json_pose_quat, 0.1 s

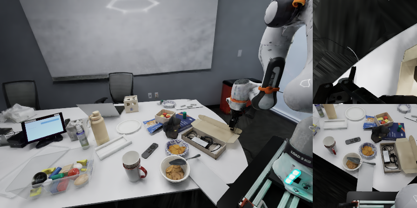R 342 -251 74, 3 -17 -98, -18 97 -17, 88. Camera 12 584 626, 77 -48 -41, -56 -83 -7
{"arm": {"position": [0.342, -0.251, 0.074], "rotation": [0.006, -0.090, 0.992, -0.087], "gripper": 0.088}}

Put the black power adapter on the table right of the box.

{"arm": {"position": [0.344, -0.224, 0.107], "rotation": [0.001, -0.100, 0.992, -0.072]}}
